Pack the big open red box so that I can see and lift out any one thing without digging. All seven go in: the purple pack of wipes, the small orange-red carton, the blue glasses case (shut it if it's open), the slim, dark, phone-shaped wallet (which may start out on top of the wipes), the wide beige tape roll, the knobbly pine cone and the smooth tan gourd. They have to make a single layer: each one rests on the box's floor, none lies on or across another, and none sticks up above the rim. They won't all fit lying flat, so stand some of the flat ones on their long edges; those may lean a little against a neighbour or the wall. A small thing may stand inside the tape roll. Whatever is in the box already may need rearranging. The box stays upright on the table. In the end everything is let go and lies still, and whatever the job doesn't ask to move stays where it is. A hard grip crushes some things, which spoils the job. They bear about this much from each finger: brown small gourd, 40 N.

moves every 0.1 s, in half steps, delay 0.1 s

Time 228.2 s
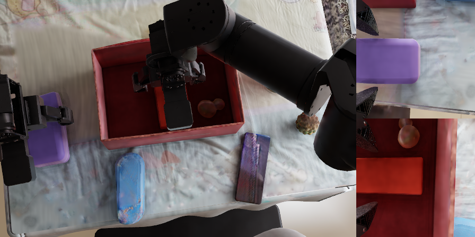C578 R496751319499600500402499483091e557651279 L430749294500600500402500481092e407663226

R506512503502502500463 L502512500500498500469
R504506500502500500463 L500504498500498500469
R506504501500500500469 L502502498500500500473
R504502502500500500485 L502502500500500500486
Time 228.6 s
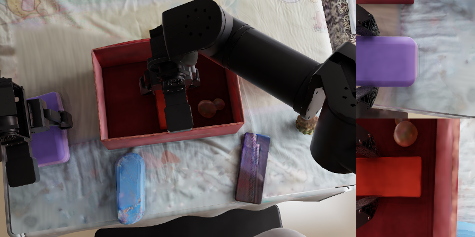C578 R496752319499600501402499483068e556652278 L430750294500600501402500480074e408664226

R504502502500500498487 L500502498500500500487
R504502502500500498487 L500502498500500500488
R504502502500500500487 L502502498498500500488
R504502500
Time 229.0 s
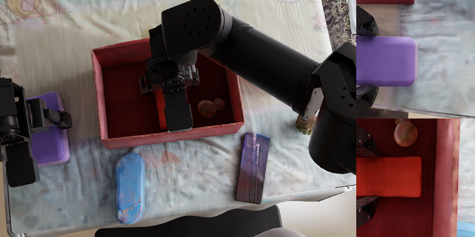C578 R496752319499600501402499482068e556651278 L430750294500600501402500480074e408664226

R504502500
R504502502
R504502500
R504486500 L500486498
R504472500 L500470498
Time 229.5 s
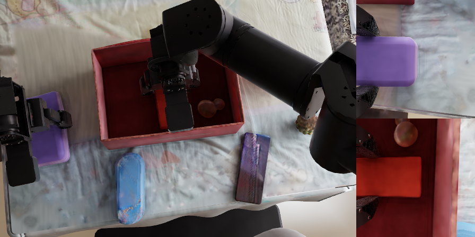C578 R498751319500600501402500483068e558651279 L431749293500600500402500480073e407663226

R496432500 L498428502
R494400501 L497394506
R508384505497502524490 L503378512
R526382501496502542490 L511376511
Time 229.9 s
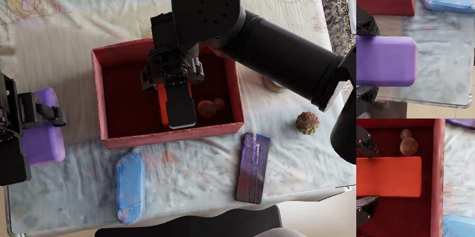C578 R497735318493600499402493483068e572649280 L431731293500600499402500480073e404659226

R558388502494504558490 L548398521504504500490
R561394492490502571490 L579420533504506500490e505468545
R573406496491504569490e643506441 L613454538502506498490e526480561
R569410495491504565490e607510439 L616476543502506502490
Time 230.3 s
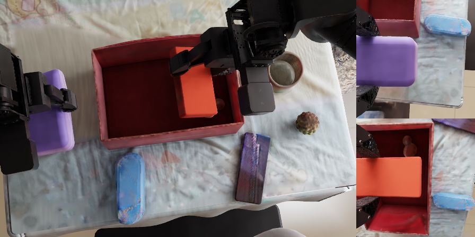C578 R510713317449586494415448487068e601647275 L445715299500600500402501481073e405655233

R547438495493504548490 L625492539500508502490
R534462504495504528490 L626496542500508500490
R510480499497500514490 L619498539e563488567
R506494505 L613498536500504498490e560476563
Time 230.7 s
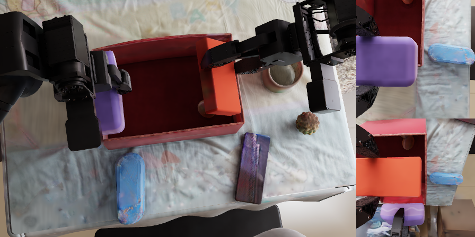C578 R517704317430570491430429491068e612648268 L471715306501600500401501485073e417655245

R500496500 L573496530
R498496500 L548498519
R498496500 L519498510
R498496500 L508496503e499484510
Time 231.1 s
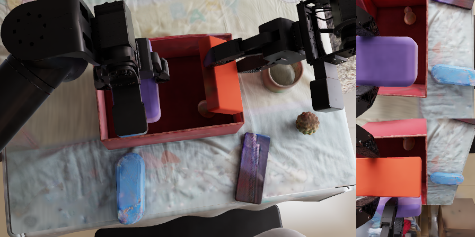C578 R517704317429570491430429491068e612647268 L482715310500600500401500486073e424653253

R498496500 L500496502e493484507
L496496504
L500496502
L500496502
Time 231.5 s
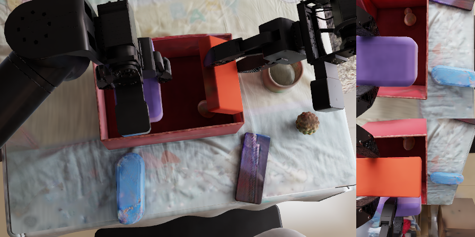C578 R517704317429570491430429491068e612647268 L482714311500600500401500486073e424652253

L500496502
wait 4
L500516498
L498532496
L499570492
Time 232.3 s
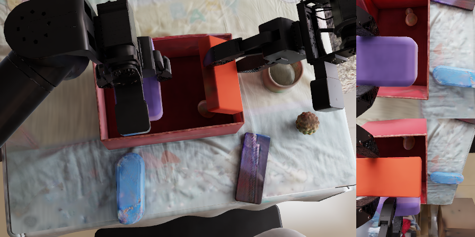C578 R517704317429570491431429491068e612647268 L482716311500600501401501486073e425652253

L501598492e508510499
L501614490e516514500
L494612495
L499598492
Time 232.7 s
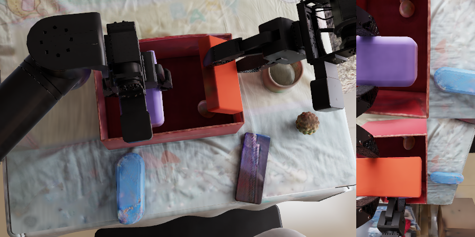C578 R517704317429570491431429491068e612647268 L482737312501600502401501486073e427655253

L501584490
L501552494
L501528494
L502510496
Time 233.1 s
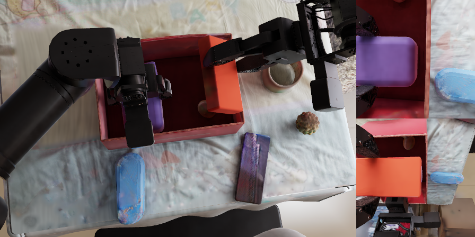C578 R517704317429570491431429491068e612647268 L482748311500600501401500486073e431658252

L500506496
L500504496
L500504496
L502504496
L502504496
L500504496
L500502496
L500502496
L500502498
L500502498500502500514
L500502498500502500509
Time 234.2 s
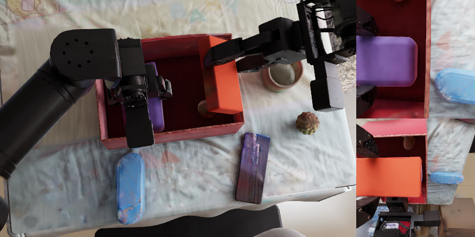C578 R517704317429570491431429491068e612647268 L482749310500600501401500486075e431658252

L500500498500500500506
L500496504
L500488504
L500480504
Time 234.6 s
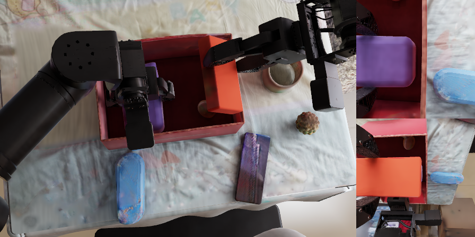C578 R517704317429570491431429491068e612647268 L482749309500600500401500487082e430658252

L499460506
L499444506
L503424506503500492500
L508412501504500484500
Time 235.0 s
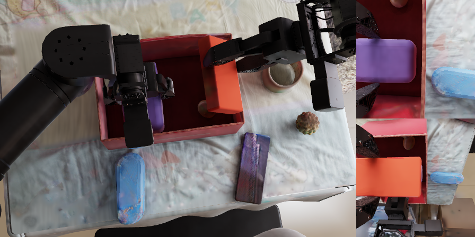C578 R517704317429570491431429491068e612648268 L483739309503600499401502487082e425656251

R490500497 L513394495508500463489
R482502496 L521380490510500445489
R461506490 L514378485510498443482
R447510486 L518378484510498443487e438498439
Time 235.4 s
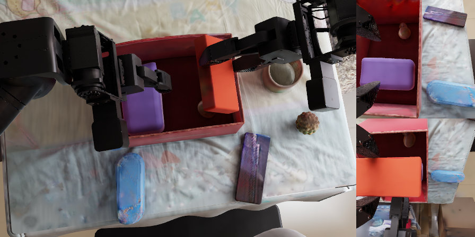C578 R513704317429570492431429491068e611649269 L488715306537593504408537487070e413653243

R438510479 L516386484510500447485e454504445
R440510481 L516390486509500449490
R455508485 L509422491506498462491
R471506489 L503452494504498478494
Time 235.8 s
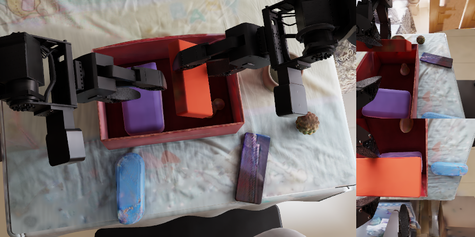C578 R501705314429570491431428491068e606651270 L491694303567574509427568490056e404653234

R488506495 L502480496501500490500
R496506496 L500492500
R502506498
R502506498
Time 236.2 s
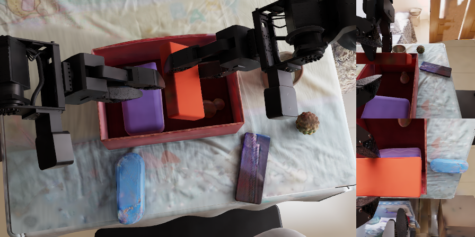C578 R500705314429570491431428491068e605652271 L492692303570571509430571490052e403653232

R502506498
R502506498
R502504498
hold
hold
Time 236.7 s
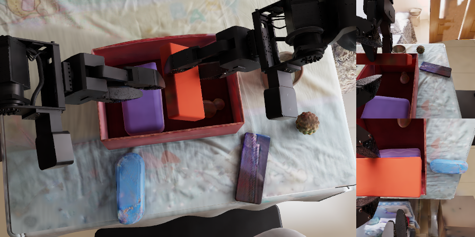C578 R500705314429570491431428491068e605652270 L492692303570571509430571490052e404653233

hold
L512510501
L524520503502500502500
L536534502
L544540499
L535534496
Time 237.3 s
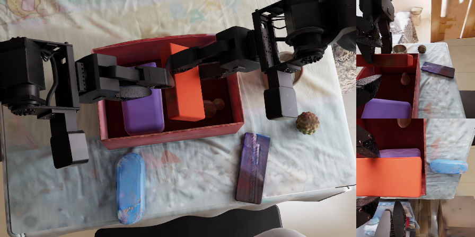C578 R500705314429570491431429491068e605652270 L498697304569571511429570492052e406656234

L520524498
L508514501498500502460
L504508498498500502460
L500504498500500502469
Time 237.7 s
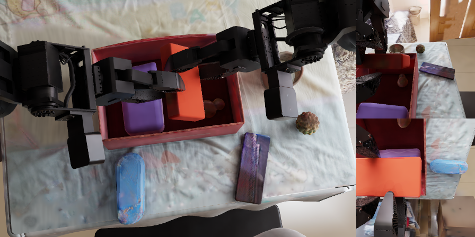C578 R500705314429570491431429491068e605652270 L501699304569571510429570491026e408658235

L500502498500500502486
L500504498500500502487
L500504498500500500488
L498502498500500500488
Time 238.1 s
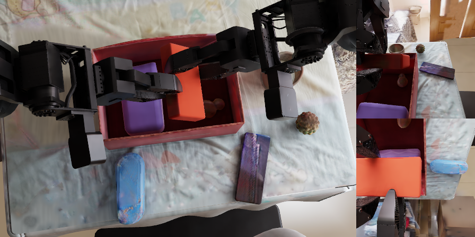C578 R500705314429570491431429491068e605652270 L501700304569572510429570491025e408658235

L498502498
hold
R500500500500500500518
R500500500500500500518
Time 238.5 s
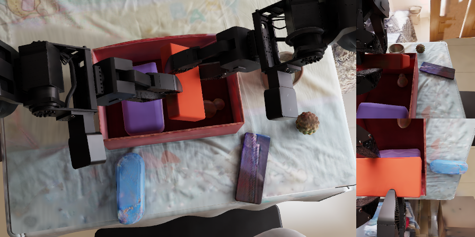C578 R500705313429570491431429491069e606652270 L501700304569572510429570491025e408658235

R512488501500500500514
R522476502500500500506
R555468496501504490500 L502510504499500512490
R582466487502508480500 L499520506497500524490
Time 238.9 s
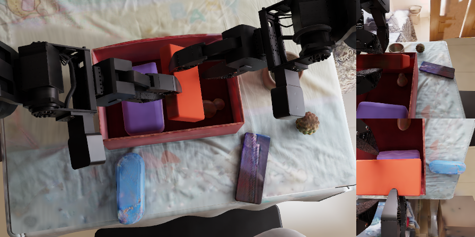C578 R506702313431572491428431492084e610649268 L499702304566575509426566490025e410657237

R589504459502512464500 L505532511495502548490
R585544435501516452500 L502548514491502569490
R580562412497514449495 L514556516490502575490
R582562414497516449495 L508570517490502577490
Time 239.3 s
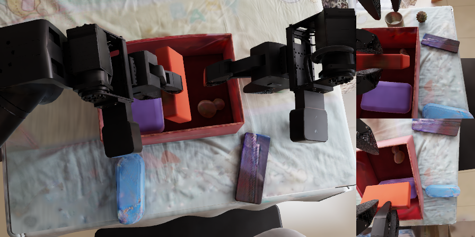C578 R525708303457590499410457502083e621646261 L498712307525597504404526486025e420656247

R581562416498516447494e520518466 L509584509493502551490
R582562414498516447500e507528473 L509594507497502526490
R560578428498512462500 L496600502497500510490
R544596442497508470500 L496596496e518512500
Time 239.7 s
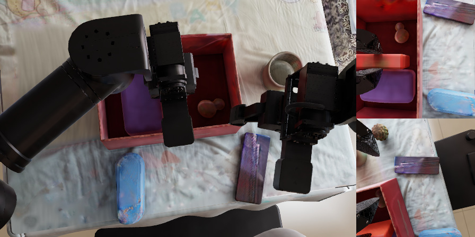C578 R542721289492600503401492515078e624649255 L499731309501600501401501488025e434656255

R524610464496506483500 L475560493e490502495
R502614482 L456522493
R505586494 L452502499
R503554492 L454500497
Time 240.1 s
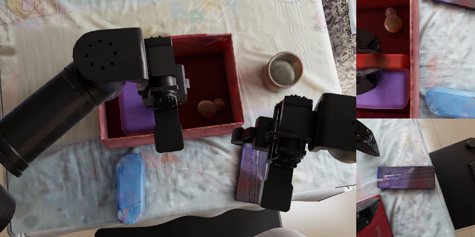C578 R545742285499600501402499517078e622655253 L493739307500600500401500488025e432657254

R500524498 L470502499
R500508496 L484504500
L492504499
L494504499
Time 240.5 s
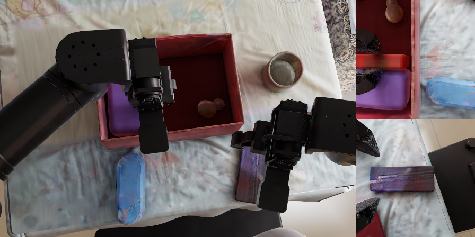C578 R545745285499600501402499518078e621657253 L489739307501600500401501488025e429656253

L494504499
L494504499
L494504499
L494504499
L494504499
L494504499
R496526496 L496504500500498502514
R497552494 L496502500500498502506
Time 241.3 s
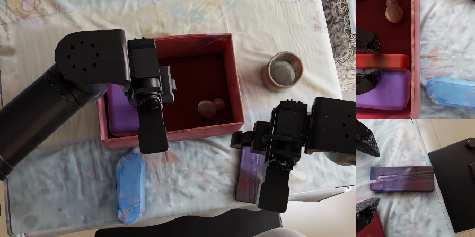C578 R544746285499600502402498517078e621657253 L489739307501600500401501487026e429657253

R501548490 L498502500
R503532494
R500514500500500498464
R502504500500500498464
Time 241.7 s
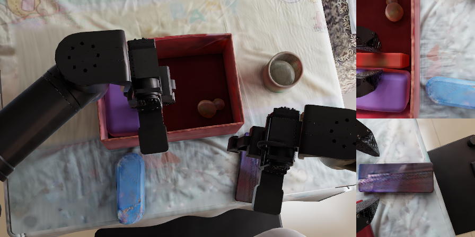C578 R544754283499600501401499517071e619660252 L489739307500600500401500487031e429657253

R502500500500500500471
R502500502500500500488
R502500502500500500488
R504500502500500500488
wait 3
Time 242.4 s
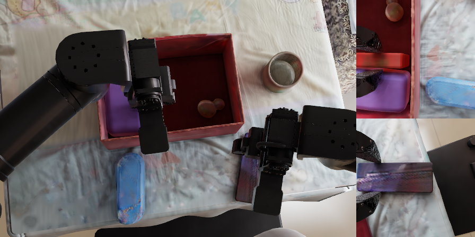C578 R544754284499600501401499517055e619659252 L489739307500600500401500487031e428656252

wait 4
R500484498 L500490500
R500468496 L500478500
R496428498 L502438502504500482500
R494396499 L504402504506500466500
R491376505 L497374506510500447500
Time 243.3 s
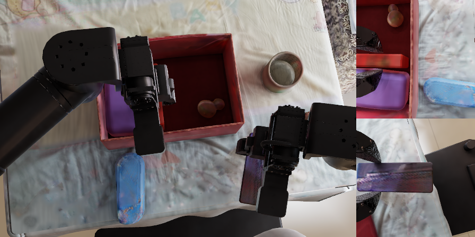C578 R545741282500600500401500517055e622656253 L489729306511599500402511487031e422654249

R494372503 L502358504512500429500
R487372509504498504490 L490360503512498429500
R482374514503498508490 L488366503511498431500
R445412544503492526490 L492404501507498450500e466504456
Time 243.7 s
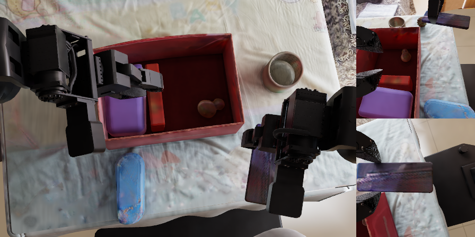C578 R543715283498600500401498516055e624649255 L491700305561579507421561491031e407650239

R412450571504484543490 L490440503505496470500e487510472
R403472580503484547490 L500470500502500484500
R401480582503486549490 L496488502
R399484580501484548490 L500496502
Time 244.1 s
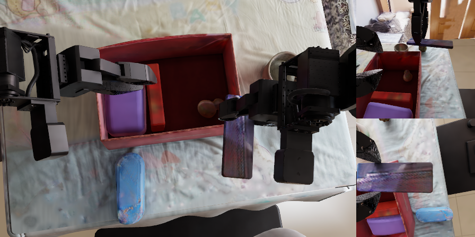C578 R524708297464593500407464503055e620648261 L489693306570571509430570490031e403650235

R401484580499484548490 L502496500
R405484580501486544490 L502496500
R411486577502488542490e413528541 L502496500
R434490553501490530490e428522531
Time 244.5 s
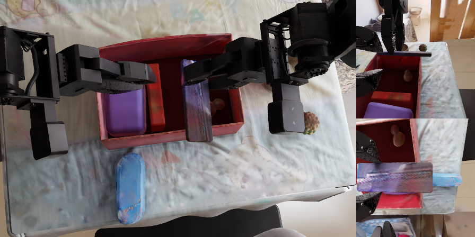C578 R504705313435576493424435492055e608652268 L489693306570571509430570491031e403650235

R458494536498496520490
R478494518499498510490
R491496507
R494496499
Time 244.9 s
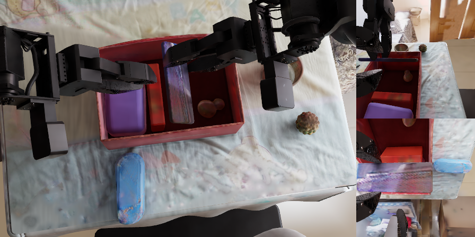C578 R499705317430570492430429491055e600654271 L489692306570571509430570491031e403650235

R494498499
R494498499
R496498498
hold
hold
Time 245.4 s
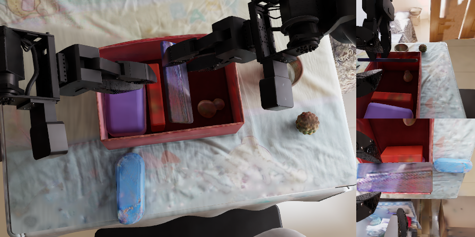C578 R498704317429570491430429491055e600654272 L489692306570571509430570491031e404651235

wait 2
L512510501
L524520505
L536534504500500502500
L542544504
L532536499
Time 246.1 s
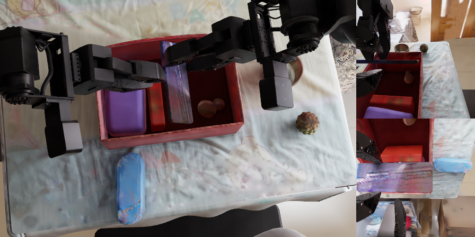C578 R498704317429570491430429491055e600654272 L496697308569571510429570492031e406653237

L520526498
L506516501500500500468
L502510498498500500468
L498506498498500502478
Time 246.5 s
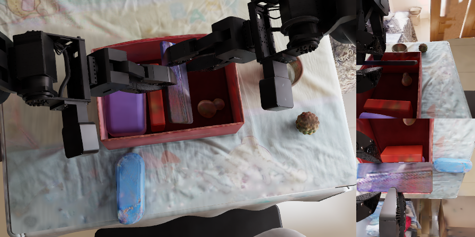C578 R499704317429570492430429491055e600654272 L498700308569571509429570492007e409655238

L502502498500500500493
L502502498500500500493
L502502496500500500493
hold
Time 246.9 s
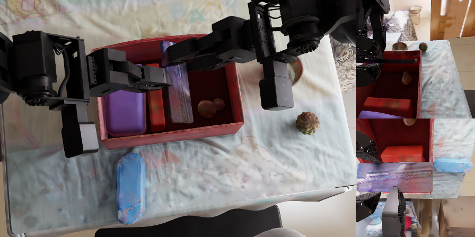C578 R499704317429570492430429491055e600654272 L498701308569572510429570491007e409655238

hold
hold
hold
R498498500500500500518
R500498500500500500518
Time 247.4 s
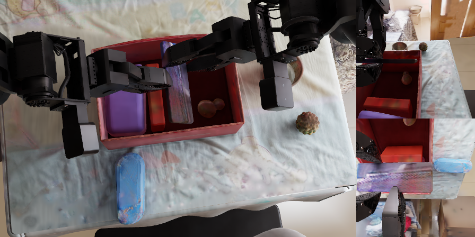C578 R499704317429570491430429491057e601654272 L498701307569572510429570492007e409655237

R512486503500500500514
R526476505500500500506
R566472505503500490500 L500504504499500510493
R597474500504500480500 L501508506496500520493
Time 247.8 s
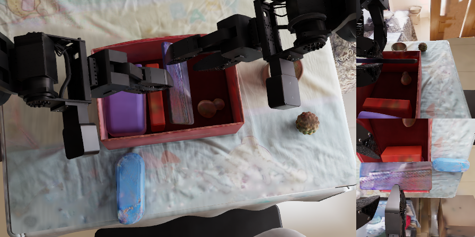C578 R504701317431572491429430491071e604652271 L498702307567574509427568491007e410655239

R610512488507500469500 L507512511496500540493
R611552476509500457500 L507522513494500558493
R610570465507498452500 L517524512493502564493
R610568464507498454500e535500470 L516532516493502568493
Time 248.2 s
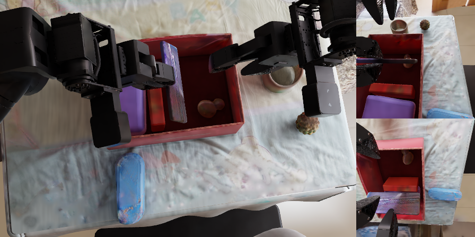C578 R527708313454589495412454488071e615647266 L498707310535594505407535487007e418652248

R612568466507498454500e531506469 L515560514493502551493
R610568465507500454500 L511584509494502536493
R610566467507500452500 L494598503496500520493
R612568464505498452500 L496592500499500506493
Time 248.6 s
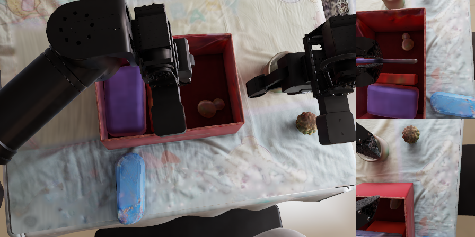C578 R551722307487599501402487486071e621647261 L501721312508600502401508488007e432652257

R606566465505498456500 L490592497
R604564465504498458500 L494590495
R575546474503500468500 L494566495
R548528481502500480500 L492542495
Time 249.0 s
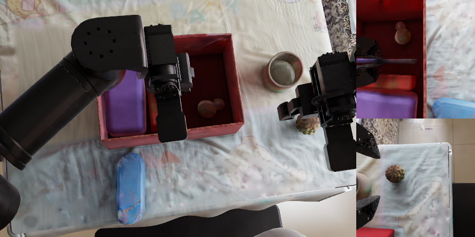C578 R570734301516599504402516485071e624648257 L500738312507600501401508487007e436656256

R523512492501500492500 L496522500
R510504497 L496514500
R504500500 L496508500
R504500500 L496504500
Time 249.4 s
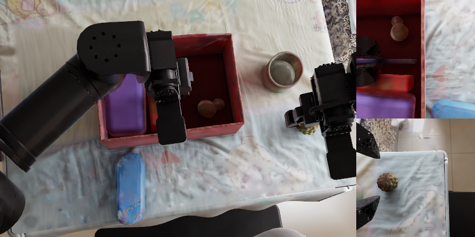C578 R573735300519598505403519485071e624649256 L500741311508600501401508487007e437657256

R504500500 L496502502
R504500500 L496502502
hold
hold
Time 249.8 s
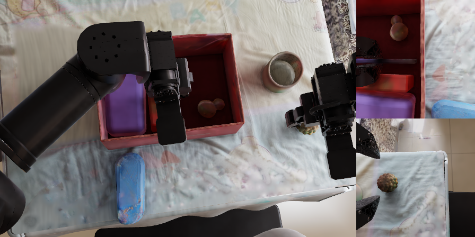C578 R573735300519598504403520485071e624649256 L499741311507600501401508487007e437657256

hold
R500522502 L498500502500500502514
R500542502 L500500500500500502507
R496566498 L502500500500500500505
R494580497
R496556496
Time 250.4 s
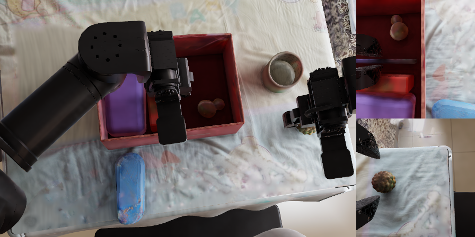C578 R573747301519598505403520486071e622652256 L499741312507600501401507487013e437657256

R497526494
R496510500500498500460
R496506500500498500460
R496502500500500500469
